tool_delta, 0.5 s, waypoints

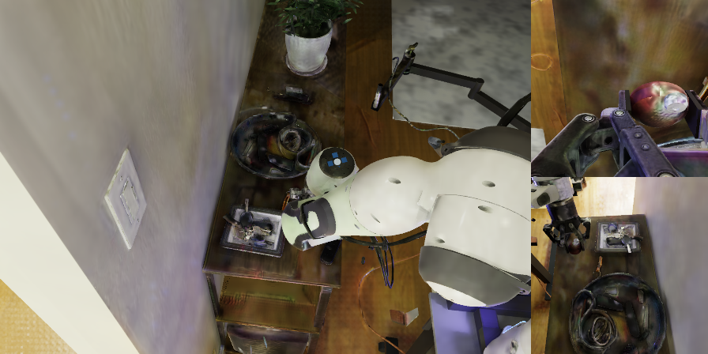R 130 975 696, -3 93 38, -100 -4 3, 46. Camera 1046, 0 78 63, 100 0 0

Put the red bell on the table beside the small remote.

R544474528499502502460
